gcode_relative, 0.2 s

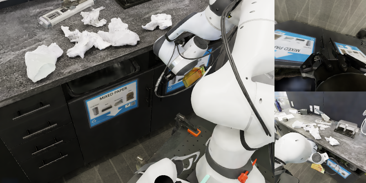R 482 -356 -221, 39 0 -92, 2 100 1, 50. Camera -95 453 812, 46 -47 -75, -71 -70 0

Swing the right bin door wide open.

G91 G1 X-0.3 Y0.3 Z0.3 A0.0 B0.0 C0.0 S49.7
